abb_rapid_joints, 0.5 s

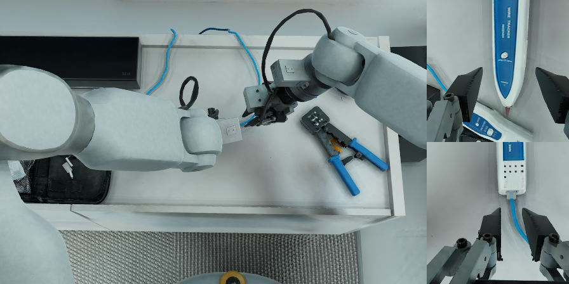R joints 18 57 -73 75 37 -13 -57, 493 -22 57, -12 50 -86, 98 21 -2, 23. L joints -55 -81 119 -109 -102 34 -15, 452 111 61, 29 9 -95, -93 -21 -30, 56. Camera 156 47 1091, 27 0 -96, 2 -100 0
T_ROB_R: MoveAbsJ [18.2,56.6,-73.4,74.7,36.8,-12.9,-56.7], vmax, fine, tool0;
T_ROB_R: g_MoveTo 23.4;
T_ROB_L: MoveAbsJ [-55.4,-81.0,119.3,-108.6,-102.5,33.5,-14.8], vmax, fine, tool0;
T_ROB_L: g_MoveTo 55.7;

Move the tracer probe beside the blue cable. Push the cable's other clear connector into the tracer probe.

T_ROB_R: MoveAbsJ [19.4,54.4,-70.8,76.6,35.6,-14.4,-59.6], vmax, fine, tool0;
T_ROB_R: g_MoveTo 24.2;
T_ROB_L: MoveAbsJ [-64.1,-79.9,121.0,-114.4,-103.8,32.7,-11.4], vmax, fine, tool0;
T_ROB_L: g_MoveTo 56.3;
